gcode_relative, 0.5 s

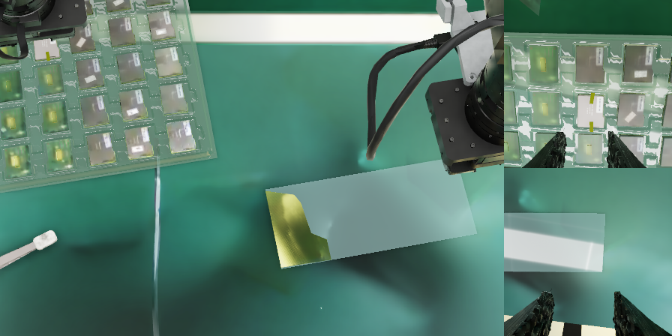R 264 -220 112, -2 -1 -100, 16 -99 0, 41. L 413 166 59, 20 6 -98, 17 -99 -3, 30. Camera -7 3 854, 33 -4 -94, -2 -100 4

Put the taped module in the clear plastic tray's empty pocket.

T1 G91 G1 X0.0 Y0.0 Z0.0 A0.0 B0.0 C0.0 S41.8
T2 G91 G1 X0.9 Y-0.4 Z1.0 A0.3 B-0.3 C0.0 S29.2
